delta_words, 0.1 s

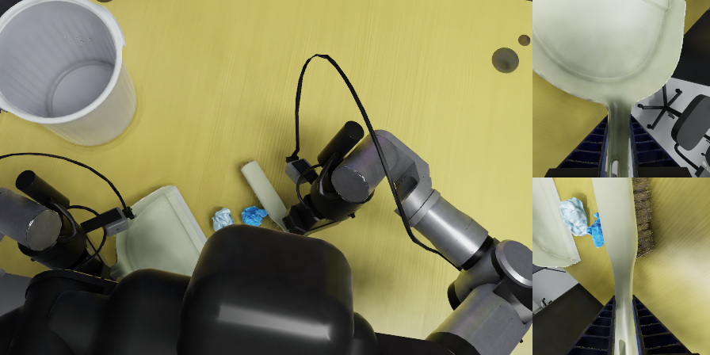R 56 1225 125, -41 87 -26, 81 48 33, 22. L -296 1236 48, 36 90 -27, 57 -44 -70, 26. Camera 1300, 0 98 19, 100 0 0

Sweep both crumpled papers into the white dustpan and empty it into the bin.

R left 27 down 1 near 15 tipaway 0 close 22 L right 0 close 26
